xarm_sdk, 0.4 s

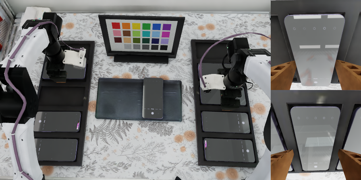R 368 -298 40, 3 0 -100, 100 -2 3, 88. L 461 297 42, 2 -1 -100, -100 0 -2, 75. Camera -6 -3 863, 42 3 -91, 2 -100 -2
right.set_servo_cartesian([367.6, -297.7, 40.3, 178.2, -0.2, 89.0])
right.set_gripper_position(761)
left.set_servo_cartesian([461.3, 297.1, 41.7, -178.8, -0.3, -89.9])
left.set_gripper_position(652)

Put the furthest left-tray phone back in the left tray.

right.set_servo_cartesian([367.5, -298.0, 40.2, 178.2, -0.1, 89.0])
right.set_gripper_position(770)
left.set_servo_cartesian([456.1, 297.1, 23.4, -181.4, -0.3, -89.8])
left.set_gripper_position(543)
